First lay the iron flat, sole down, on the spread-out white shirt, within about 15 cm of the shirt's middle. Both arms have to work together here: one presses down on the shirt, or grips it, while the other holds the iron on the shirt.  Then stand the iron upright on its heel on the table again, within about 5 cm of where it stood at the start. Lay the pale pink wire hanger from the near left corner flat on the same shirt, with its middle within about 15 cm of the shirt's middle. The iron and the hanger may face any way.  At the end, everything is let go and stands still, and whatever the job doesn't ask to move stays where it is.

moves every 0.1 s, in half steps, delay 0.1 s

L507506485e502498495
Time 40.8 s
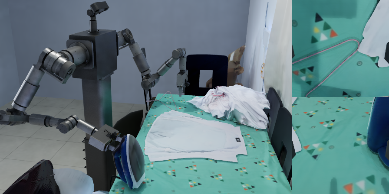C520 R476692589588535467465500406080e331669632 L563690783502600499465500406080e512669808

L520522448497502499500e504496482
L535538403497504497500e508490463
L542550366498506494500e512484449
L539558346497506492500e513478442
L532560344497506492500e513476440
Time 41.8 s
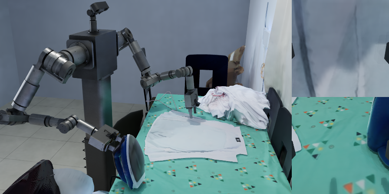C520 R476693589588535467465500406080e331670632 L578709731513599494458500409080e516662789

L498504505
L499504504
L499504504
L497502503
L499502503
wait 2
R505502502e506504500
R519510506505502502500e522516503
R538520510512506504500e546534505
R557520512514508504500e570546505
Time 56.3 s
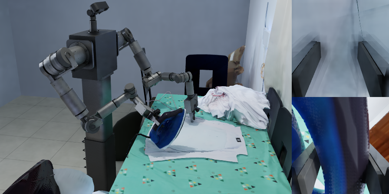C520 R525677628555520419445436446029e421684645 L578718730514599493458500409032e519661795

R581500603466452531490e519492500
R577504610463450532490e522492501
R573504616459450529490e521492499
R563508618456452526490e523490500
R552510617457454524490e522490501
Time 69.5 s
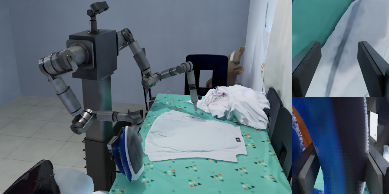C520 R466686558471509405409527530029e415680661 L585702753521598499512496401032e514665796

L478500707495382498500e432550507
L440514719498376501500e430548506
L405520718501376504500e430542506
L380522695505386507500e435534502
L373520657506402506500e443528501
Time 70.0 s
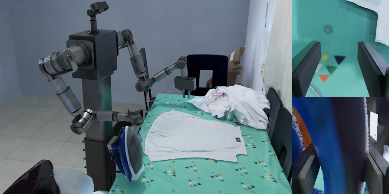C520 R466686558471509405409527530029e415680661 L568704810510598520596496471032e498676798

L391516611506426506500e454520502
L429508563504456505500e473512501
L474504522503484501500e489504500
L495502504
hold
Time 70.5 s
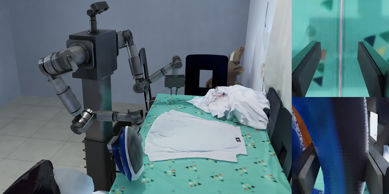C520 R466686558471509405409527530029e415680661 L552706826498597525600500508032e491679798

hold
hold
R500510500 L501508502
R500520500 L501516502
R500520500e484516466 L499518503
R500514500499498498490e481520458 L499514503
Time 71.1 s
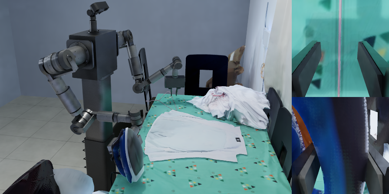C520 R466690559471510405409527531029e415681660 L552708826499597525600499508032e490680798

R501506496 L499512503
R499512498 L499514504
R500516500 L499514504
R500514500e492510467 L499512503
R500510500e490512461 L500510500
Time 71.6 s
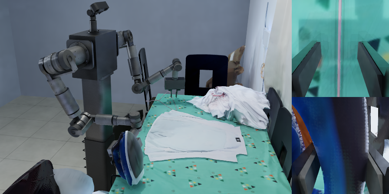C520 R466694559472510405409528530029e412683655 L552711827499597525600499508032e488681799

R501502496 L500508500e497504516
R499504498 L499508503e496506518
R499506498 L500508506
R500506500e496506478 L499506504
R500506500e495506474 L499506503
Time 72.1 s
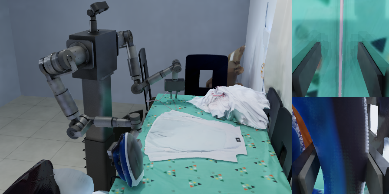C520 R466695559472510404409528529029e411685650 L552714826499597524600500508032e486682800

R501502496 L499506503
R499504498 L499506503
L501506502
R500502500 L501506502
R500504500e498504482 L499504503e497504516
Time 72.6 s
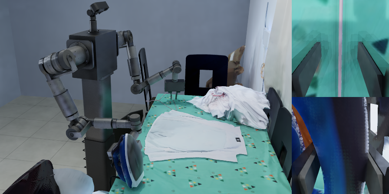C520 R466696558472509404409528529029e410686647 L552715827499597524600499507032e486682801

R500504500e499504479 L499504503e496504518
R501500497 L499504504
R500504500 L501504502
L501504502
R500504500 L499504503
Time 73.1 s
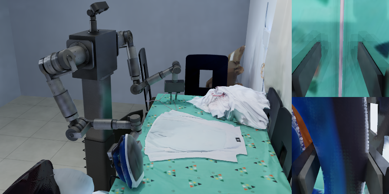C520 R466697558472509404409528529029e410686644 L552717827499597524600500508032e485683803

R500506500 L499506503
R500506500e498502484 L501506502
R500504500e498504482
Le498502513
Le498502513
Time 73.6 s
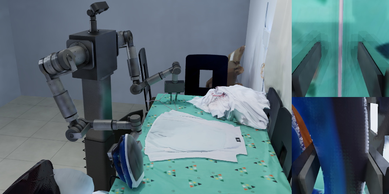C520 R466697558472508404409529529029e410686642 L552718827498597524600500508032e485683803

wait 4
L500502500
hold
L498502501
L500504500
R500502500500500500515 L500502500498500501468
R500502500500500500515 L500500500497500499468
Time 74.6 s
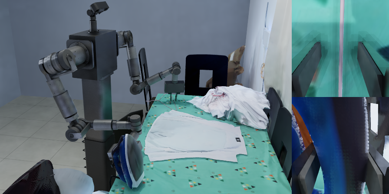C520 R466697558472508404409530529031e410686642 L552718828498597524600500508022e484683805

R500500500500500500510 L500500500499500498488
hold
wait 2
R502500512 L500494500
R506498523 L500486500
R509498526 L502484499
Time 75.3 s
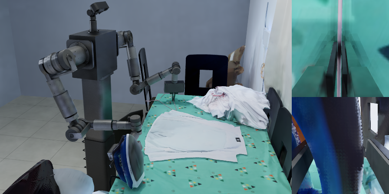C520 R466697559472508404409530529044e410686642 L551718828498597523600500508004e484683805

R510498528e507498502 L502484499
R507498527e506500498 L503484501
R510496522 L503484501
R510496522 L502486499
R508498523 L502488499
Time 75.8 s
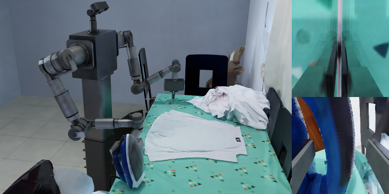C520 R469696566472508404409530529044e411686644 L551714828498597523600500508004e487682805

R505500515 L501492502
R505490513 L501488502
R506482517e504500492 L500484500
R507480519e505500490 L502482499
R508476516 L502482499
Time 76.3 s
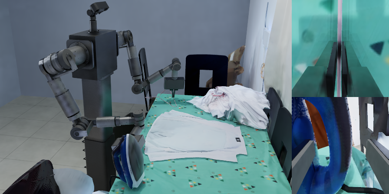C520 R470694571472508404409529529044e413685646 L551710828498597523600500508004e488682805

R506478517 L502482499
R505480520 L503482501
R505488513 L503488501
R502496506e504502486 L502496499e503496484
Re501502485 Le499498485
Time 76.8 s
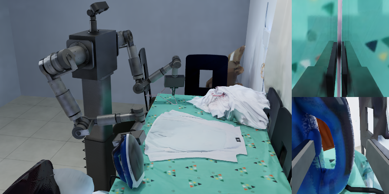C520 R471690575472508404409530529044e414685646 L552707828499597524600499508004e491681805

R503496497
hold
hold
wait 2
L502500489501508502497e499500498
L508502451501526504497e496500489
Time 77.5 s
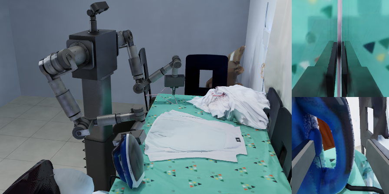C520 R471689575472508404409530529044e414685645 L552706828499597524600499506004e490680802

L511504405499546504497e491502475
L507506364498566507497e487502464
L499504337499576509497e485500457
L487500324498580507497e483500453
L473496329498578505497e480498454
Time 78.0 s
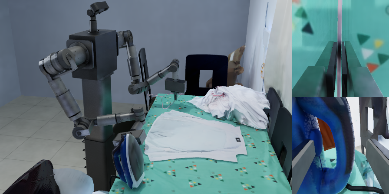C520 R471689575472508404409530529044e414685645 L553706792508597522585505447004e488680795

L466494349499568503497e481498458
L466492380499554503497e484498466
L476496426499532503497e490498478
L490498472500512500497e495500491
L497500497
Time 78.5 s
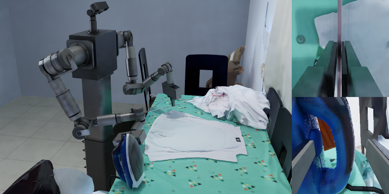C520 R471689575472508404409530529044e414685645 L547705766514598517557506418004e485680787

hold
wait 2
L509498482499506498497e505496496
L529496439497524497497e524488489
L550492383494548496497e546474480
L559486337491568493497e564462471
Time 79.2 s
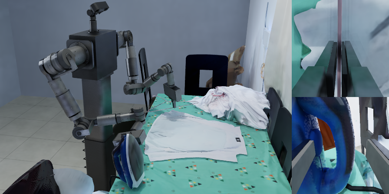C520 R471689575472508404409530529044e414685645 L552705752518598511539503408004e491676784

L550484306491580493497e575448467
L535486299495582493497e582436462
L521490308497580492497e583426460
L509496333500574494497e580420461
L506502366503564497497e572416464
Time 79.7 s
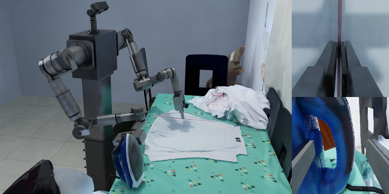C520 R471689575472508404409530529044e414685645 L558704705523597490470497405004e507663776

L510504401503550497497e561418468
L514504431503538497497e548428474
L515504459504526499497e533444480
L516498479503512497497e519464487
L508498493e509486495
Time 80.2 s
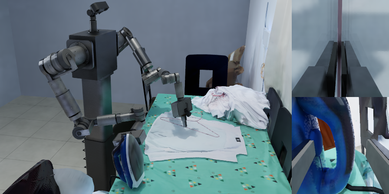C520 R471689575472508404409530529044e414685645 L560707683519597484436499423003e520646770

hold
hold
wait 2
L500512500
L502524499
L500528500
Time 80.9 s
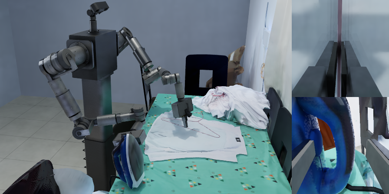C520 R471689575472508404409530529044e414685645 L561708682519597484436500423003e521645769

L499528503
L498526501
L498522501
L498516501e488512496
L498510501e488512496
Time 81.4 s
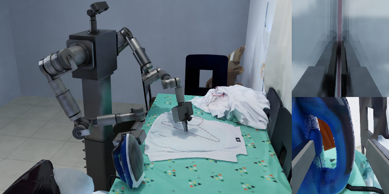C520 R471689575472508404409530529044e414685645 L561714682520597484435501424003e519647769

L496508499
L499506498
L500504500
L498502501500500500521
L500500500500500500521
